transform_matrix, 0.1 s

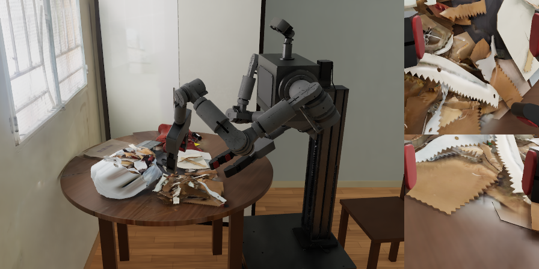R 295 19 58, 84 44 -31, 44 -89 -9, 106. L 498 21 118, 2 -58 -82, -46 -73 50, 106. Camera 561 1777 880, -10 -93 -34, -99 10 0
right matrix: 0.315 0.438 0.842 0.295 0.055 -0.894 0.445 0.019 0.947 -0.094 -0.306 0.058; gripper: 0.106
left matrix: 0.885 -0.464 0.024 0.498 -0.367 -0.731 -0.575 0.021 0.285 0.501 -0.818 0.118; gripper: 0.106

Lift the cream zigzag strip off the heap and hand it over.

right matrix: 0.323 0.436 0.840 0.294 0.063 -0.895 0.441 0.020 0.944 -0.090 -0.316 0.057
left matrix: 0.886 -0.464 0.025 0.498 -0.366 -0.731 -0.576 0.021 0.285 0.501 -0.817 0.120
